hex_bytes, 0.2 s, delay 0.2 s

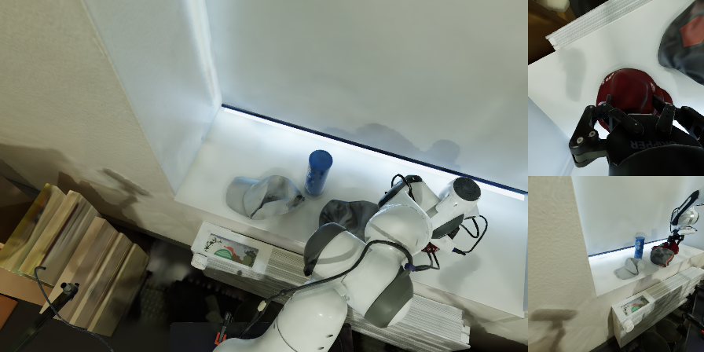R 550 1194 427, 9 99 5, -76 4 65, 88. Camera 1278, 1 89 46, 100 -1 0

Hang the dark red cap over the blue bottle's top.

8068067FD800800800013
